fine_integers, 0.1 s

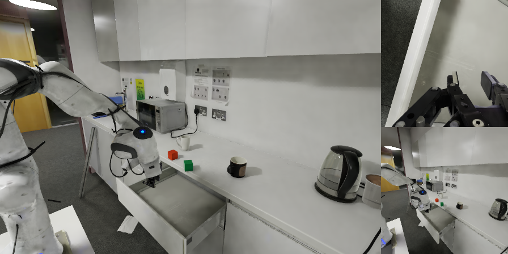R 472 -69 36, 30 28 -91, 86 34 38, 36. Camera 48 -762 578, 66 69 -30, 73 -69 1
47241,-6924,3637,16398,24850,6161,3643

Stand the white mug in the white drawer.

49343,-5055,4808,14902,25449,5758,3673
